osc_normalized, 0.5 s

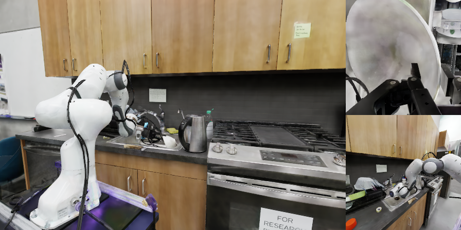R 699 36 148, 44 -86 -26, 13 -23 96, 29. Camera -374 -591 501, 88 45 -14, 46 -89 0

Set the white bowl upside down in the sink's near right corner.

[-0.100, 0.144, -0.112, 0.258, 0.128, -0.008, -0.55]
